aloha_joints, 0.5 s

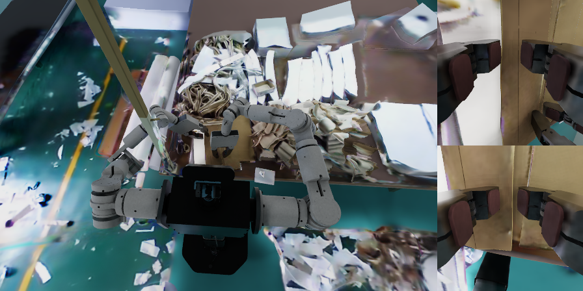R joints 3 99 142 56 -59 57 44, 444 -14 31, -1 8 -100, 14 -99 -9, 35. L joints -127 -75 136 -98 -51 80 -62, 590 102 29, 16 -54 -83, 9 -83 55, 36. Camera -199 -45 1393, 46 3 -88, 6 -100 0
[-2.210, -1.305, 2.370, -1.708, -0.888, 1.393, -1.082, 0.36, 0.053, 1.730, 2.474, 0.974, -1.029, 0.996, 0.773, 0.35]

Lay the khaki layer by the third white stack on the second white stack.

[-2.242, -1.266, 2.340, -1.764, -0.938, 1.453, -1.103, 0.37, 0.098, 1.725, 2.513, 0.948, -1.005, 1.068, 0.744, 0.31]
